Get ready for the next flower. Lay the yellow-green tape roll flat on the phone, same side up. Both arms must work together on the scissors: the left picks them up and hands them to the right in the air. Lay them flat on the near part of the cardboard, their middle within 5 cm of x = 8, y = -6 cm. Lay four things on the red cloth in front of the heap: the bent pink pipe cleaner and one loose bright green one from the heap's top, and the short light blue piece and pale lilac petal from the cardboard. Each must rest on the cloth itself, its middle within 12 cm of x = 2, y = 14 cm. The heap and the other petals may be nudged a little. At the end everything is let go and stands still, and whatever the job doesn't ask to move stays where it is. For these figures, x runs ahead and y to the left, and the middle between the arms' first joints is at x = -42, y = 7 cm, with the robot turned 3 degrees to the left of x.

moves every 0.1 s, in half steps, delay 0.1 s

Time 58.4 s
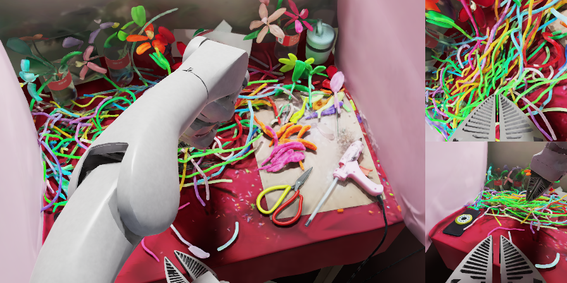C558 R481740336447545572581503558014e587712219 L480745400474593527588535466004e484623312

L550498419500518502497
L557500404499520504497e464434488
L558502400499520504497e471452489
L554526402498516502497
L552540410498514502500
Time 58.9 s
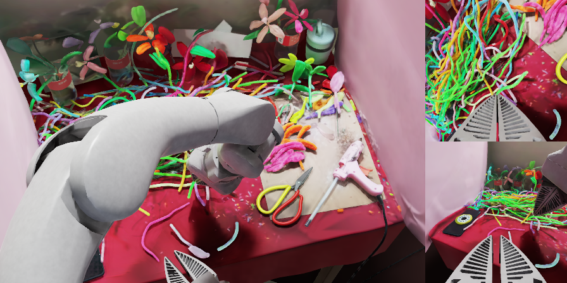C558 R481740336447545572581503558014e587712219 L495747375476592530579537452000e478609309

L540550434500508502500
L528556456500506500500
L500500500500500500500
L500500500500500500500
L504504501
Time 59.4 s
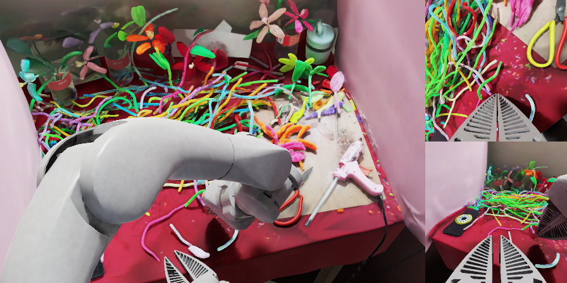C558 R481740336447545572581503558014e587712219 L500754367476592531577537448000e480609309

L505510493
hold
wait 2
L498496500494506499514
L495488503488512498507
L493480507483516495508
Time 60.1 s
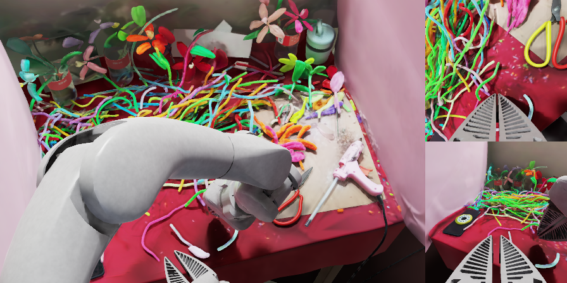C558 R481740336447545572581503558014e587712219 L501754366478593529576535445004e479609309

L492478509481518495500
L486480510481516495508
L488484508481516495507
L486490508481516495500
L485492507481516495500
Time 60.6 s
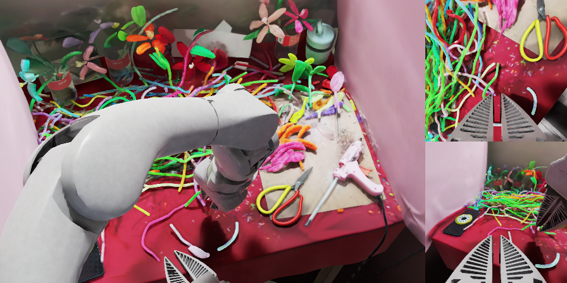C558 R481740336447545572581503558014e587712219 L499750369487598516565520426014e476609310

L483496507479516494500
L482500509479516494500
L484502509479516494500
L485502507479516494500
L492502511483516495500
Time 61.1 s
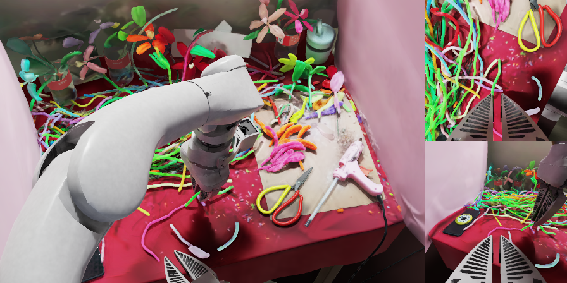C558 R481740336447545572581503558014e587712219 L494749372492600501554505416014e476614312

L496500511485516495500
L501500506490510496500
L506502503
hold
hold
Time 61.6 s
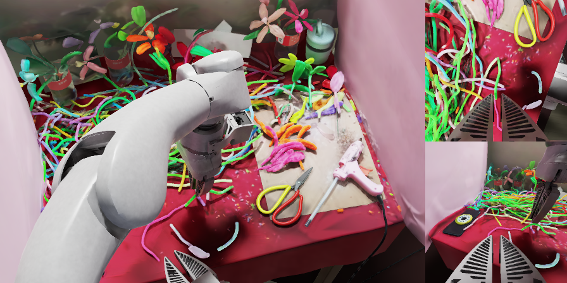C558 R481740336447545572581503558014e587712219 L493750373494600492546496411014e481620312

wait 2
L498512502
L495526503500498500500
L498532502
L500530502
L502518500
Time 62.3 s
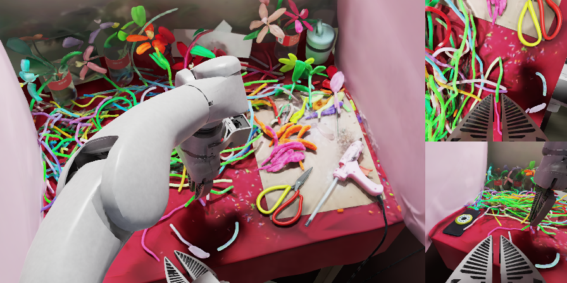C558 R481740336447545572581503558014e587712219 L493755374495600492547496412014e481623313

L500508500e489502504
L500502502502500500486e487498502
L496502497500498500486
L499500496
hold
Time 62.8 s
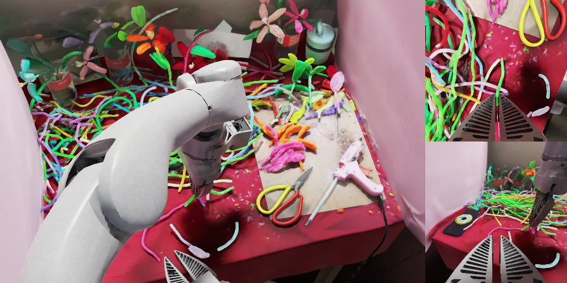C558 R481740336447545572581503558014e587712219 L493756374495600493547496412004e480624313

hold
L501490494
L504480490
L505476481
L509478471
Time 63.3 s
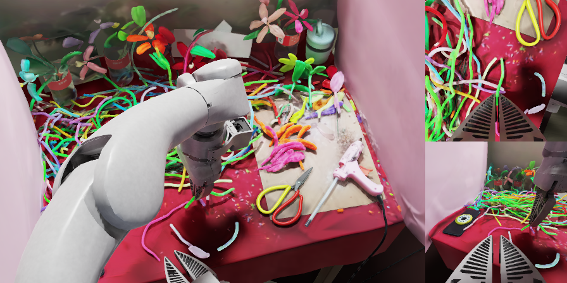C558 R481740336447545572581503558014e587712219 L494753371495600493547496412004e479621313

L503486480
L499492496
hold
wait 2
L505502497508500503496
L507504493517498509496
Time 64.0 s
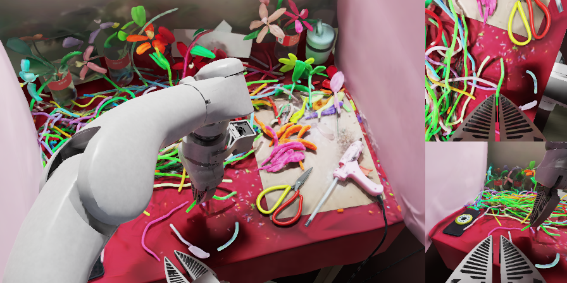C558 R481740336447545572581503558014e587712219 L494752369494600494547497412004e477617312

L506504487524498514496
L505504485528498517496
L505504483529498517496e510476490
L505506481531498520496e529478487
L514502492535500520496
